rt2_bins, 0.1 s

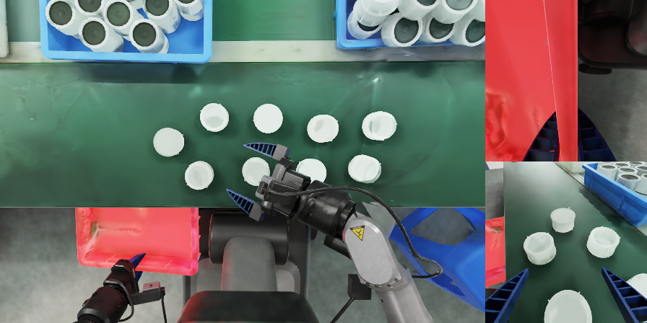R 219 10 68, 31 81 -50, 93 -36 0, 102. L -68 306 -121, 27 -18 -94, -96 -6 -27, 17. Camera 299 5 732, -9 0 -100, 0 -100 0

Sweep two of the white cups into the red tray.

0 127 128 115 126 128 129 0 128 128 128 128 128 128 255
